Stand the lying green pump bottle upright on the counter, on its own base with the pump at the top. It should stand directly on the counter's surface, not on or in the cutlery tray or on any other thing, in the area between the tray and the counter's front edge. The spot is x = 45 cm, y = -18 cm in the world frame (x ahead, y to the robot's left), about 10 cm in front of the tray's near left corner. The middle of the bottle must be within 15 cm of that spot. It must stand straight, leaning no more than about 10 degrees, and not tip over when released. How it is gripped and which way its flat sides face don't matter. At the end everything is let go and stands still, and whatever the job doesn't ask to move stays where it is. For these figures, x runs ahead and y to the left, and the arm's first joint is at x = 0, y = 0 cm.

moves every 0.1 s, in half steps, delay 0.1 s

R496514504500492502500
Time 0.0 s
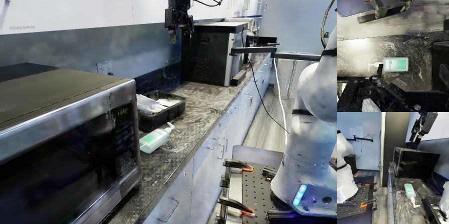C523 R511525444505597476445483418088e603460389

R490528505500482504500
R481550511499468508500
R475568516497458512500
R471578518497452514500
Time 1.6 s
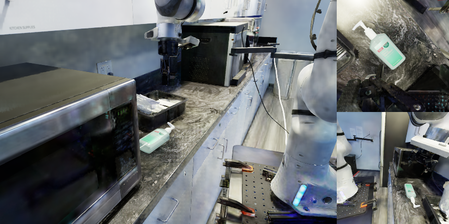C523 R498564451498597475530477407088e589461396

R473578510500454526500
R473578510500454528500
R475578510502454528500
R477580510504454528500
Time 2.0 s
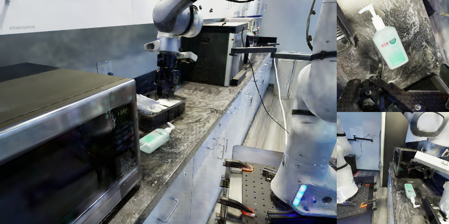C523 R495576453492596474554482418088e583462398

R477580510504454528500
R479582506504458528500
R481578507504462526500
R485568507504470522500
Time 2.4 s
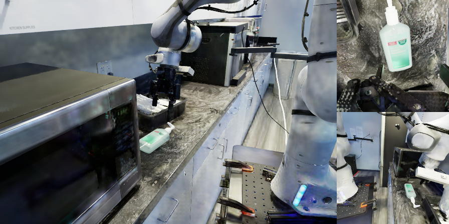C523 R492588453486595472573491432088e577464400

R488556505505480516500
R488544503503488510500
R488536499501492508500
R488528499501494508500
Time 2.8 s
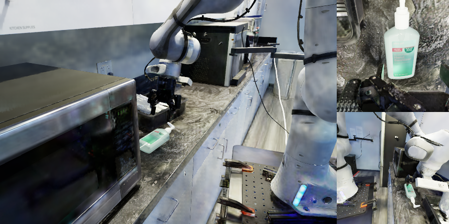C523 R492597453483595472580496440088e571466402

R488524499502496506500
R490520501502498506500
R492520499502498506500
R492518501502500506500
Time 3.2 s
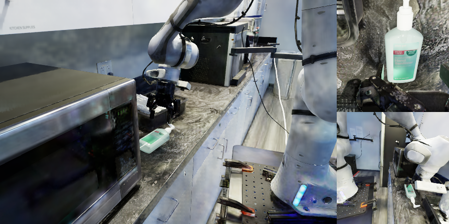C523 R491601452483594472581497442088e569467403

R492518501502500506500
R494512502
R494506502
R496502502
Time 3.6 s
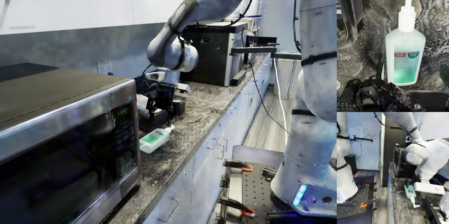C523 R490604452483594472582498442088e567468403

R496500504
R496498504
R496498504
hold
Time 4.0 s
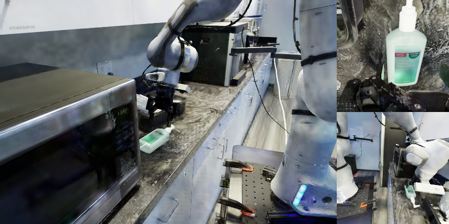C523 R490604452482594473582499442088e567468403

hold
hold
hold
hold
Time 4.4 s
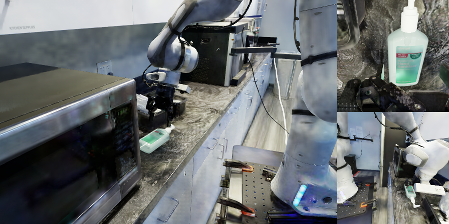C523 R490604453480594473581500442088e567468404

hold
R495524492
R489548487
R485576481500498500500
R483596481
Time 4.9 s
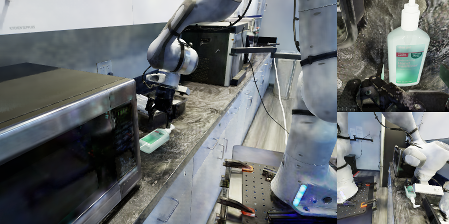C523 R489606451479594473581501442088e566469404

R485584487
R487574491
R482562495
R482540501
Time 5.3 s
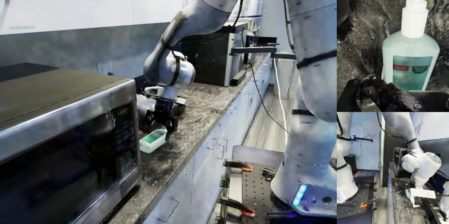C523 R488618447480594473582500442088e559473406

R484524505
R485512509
R487504511
R487504509500500500460
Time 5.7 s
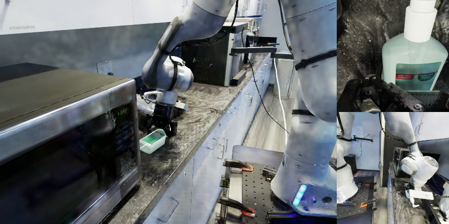C523 R487622447481594473582500442088e556475406

R489504509498500500460
R492504505498500500460
R494506502498498498460
R498506500498498498460
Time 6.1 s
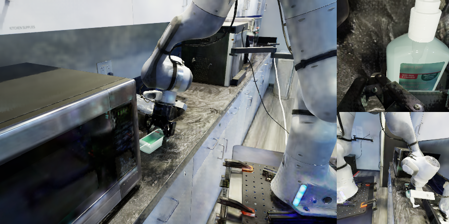C523 R486621448480594473582501442076e556475407

R500506498498498498460
R502506498
R504506498
R504506498
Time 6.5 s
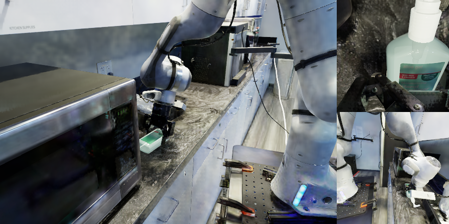C523 R485621448480594472582501443076e555476407

R504506498
R506480498
R506452498502498498490
R510438501517494493490
R514422505531490490490
R517416507543486489490
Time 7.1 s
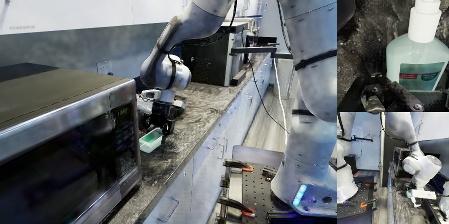C523 R485620449482595475583501445075e556475406

R522418502549486490490
R528426498551486492490
R534434499549486494490
R538438503549486494490
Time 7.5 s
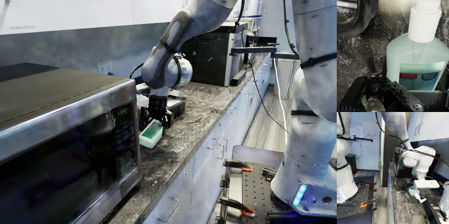C523 R486612453491600496588506454075e561471400

R538440505548486496490
R536442505548486496490
R532446502546484497490
R530450500544484499490
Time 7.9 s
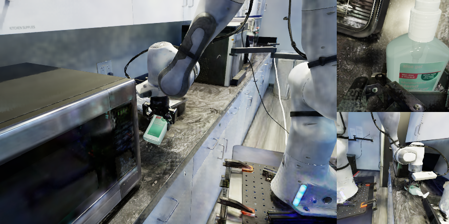C523 R491607457498597522593510464075e565467396

R528452500542484499490
R528456500542484501490
R530460500542484499490
R530462502544484497490
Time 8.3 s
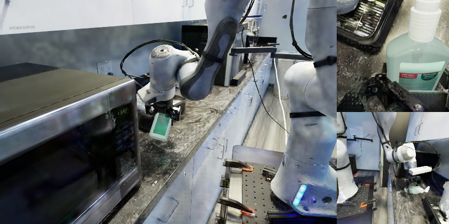C523 R495603461500589545596512476075e569466394

R530464502544484497490
R526466502544484497490
R524468502544482497490
R522472502544482497490
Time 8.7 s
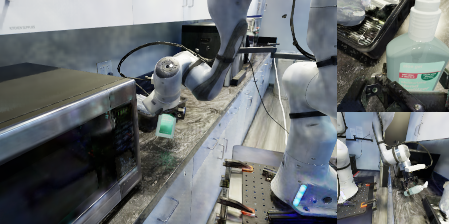C523 R499601464500576565599511488075e570465393

R520474502546480497490
R516480499546480497490
R510484499546480497490
R504490496546480497490
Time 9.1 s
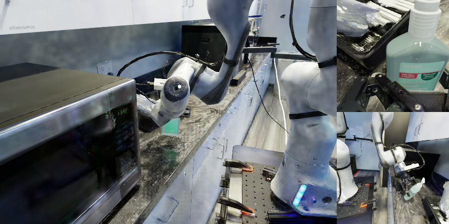C523 R503599467497559581600506499075e568466390

R500494496548478496490
R497500492544478497490
R495504492540480499490
R493504489530484500490
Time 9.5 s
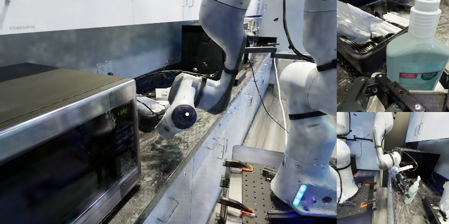C523 R505600468493538592600499508075e560469385

R491498491520488503490
R488490493512490507490
R484482495505492508490
R486480495503492508490
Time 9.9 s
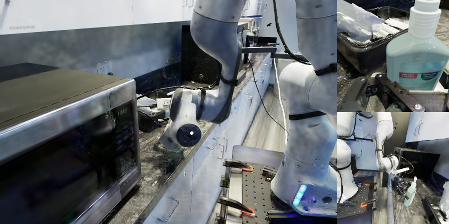C523 R505602467491531595599496511075e554473381

R486480495501494508490
R492482493501494508490
R496486494500496506490
R502488494
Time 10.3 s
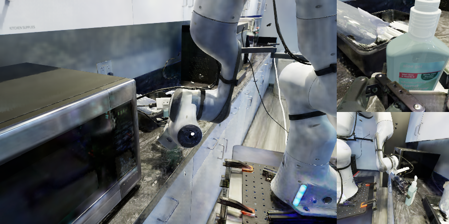C523 R503601467487529595599499514075e554473381

R510492497
R510496499
R508500499
R504500500
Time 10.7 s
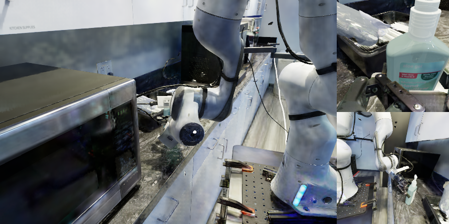C523 R503599467486530594599500514075e556472381

hold
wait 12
R498508500
R498514500
R498518500
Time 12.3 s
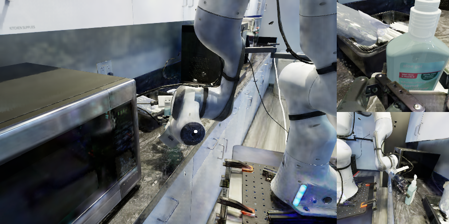C523 R504599467486530594599500514075e556471382

R498524500
R498526498
R496528498
R496532496
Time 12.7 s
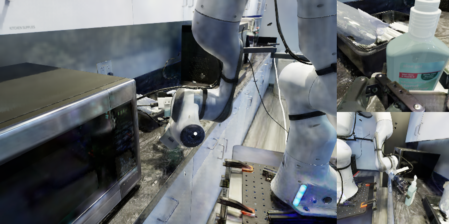C523 R504601467487529595599498514075e554473381

R496534496
R498534496
R498536496
R500538494
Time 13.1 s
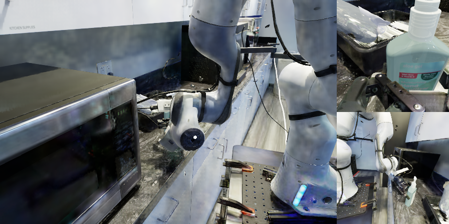C523 R504602467486528595599498515075e552474380

R500540494496502504490
R500500500500500500490
R500500500
hold
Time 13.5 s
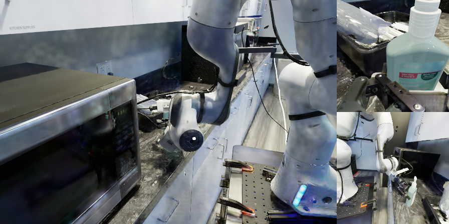C523 R503602468486527595599498515075e550475379

hold
hold
R502502498498500500514
R502502498498500500513
R502502498498500500513
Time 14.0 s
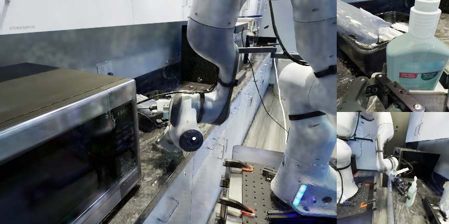C523 R503602468486526595599498515079e550475379

R504504498498500500506
R504506496
R504506496
R504506496
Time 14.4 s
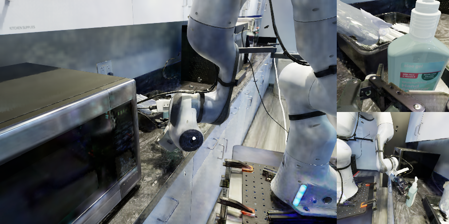C523 R502602468486526595599498515088e551475380

R504504498
R504502498
R504502498
R504502498
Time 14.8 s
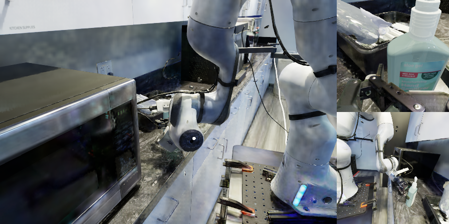C523 R503602468486527595599498515088e551475380

R503500492
R503498488
R503494480
R504492472
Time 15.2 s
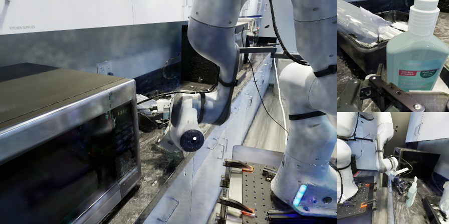C523 R503603467486527595599498516088e551475380

R507486464
R509484457
R514474445
R516468441
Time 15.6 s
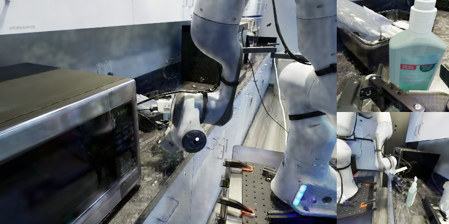C523 R503602463484528595599498517088e554473380

R516468447
R518452441
R521436437
R518446449
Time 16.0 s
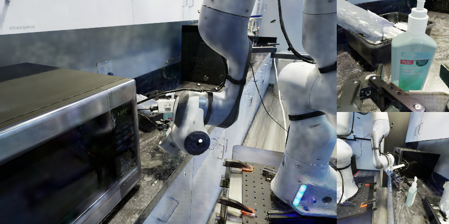C523 R503597456484527595598498517088e560470380

R517464465
R517482481
R517494491500506500500
R514498495502506498500
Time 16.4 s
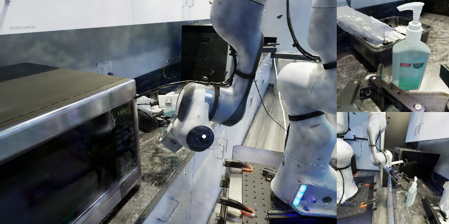C523 R504591451483528595598499518088e567466381

R512500495502506498500
R506500494
R502500496
hold
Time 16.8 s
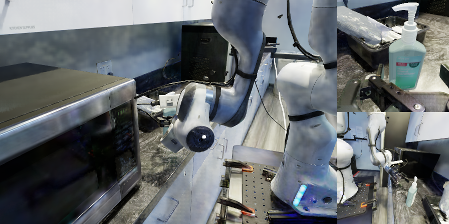C523 R506591450485528595599498516088e568465381

hold
R500502506
R500502504
R498502502
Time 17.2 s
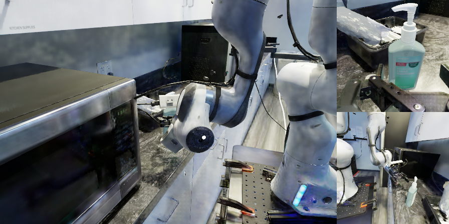C523 R506591450486527595599498515088e568465381

R496502500
R496502500
R496502500
R496500502
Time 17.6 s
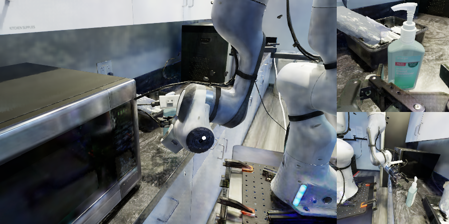C523 R506591450486527595599498515088e567466381

R496500502
R496500502
hold
hold
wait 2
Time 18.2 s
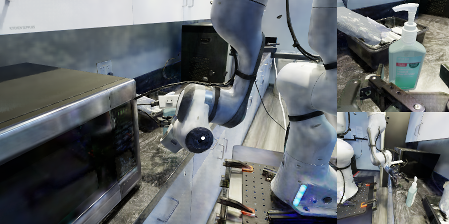C523 R506591450486527595599498515088e567466381

hold
hold
hold
hold
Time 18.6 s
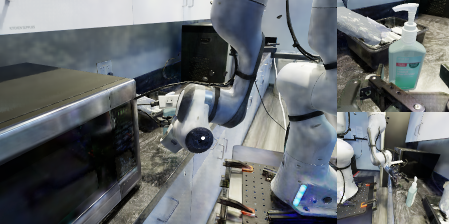C523 R506591450486527595599498515088e567466381

hold
hold
hold
hold
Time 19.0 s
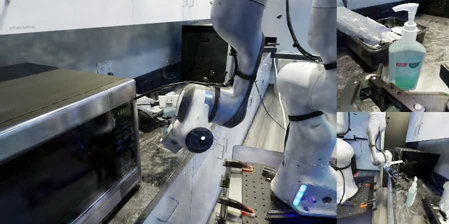C523 R506591450486527595599498515088e567466381

hold
hold
hold
hold
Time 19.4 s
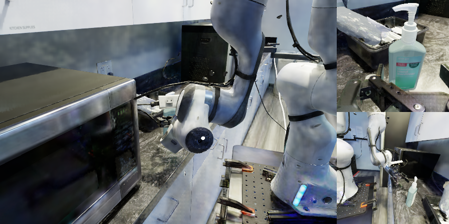C523 R506591450486527595599498515088e567466381

done
